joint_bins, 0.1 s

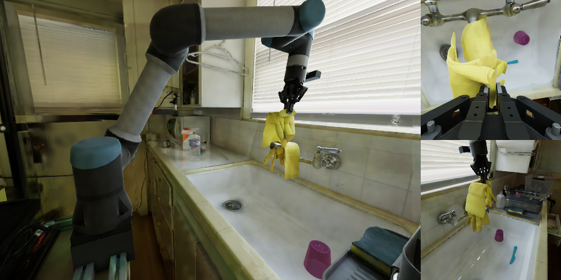R joints -197 -61 54 -71 -97 -7, 646 -85 337, -23 -6 -97, -14 -99 9, 8. Camera 70 -549 338, 45 88 -18, 89 -45 1

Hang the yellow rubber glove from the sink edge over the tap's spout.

128 128 131 125 128 128 0
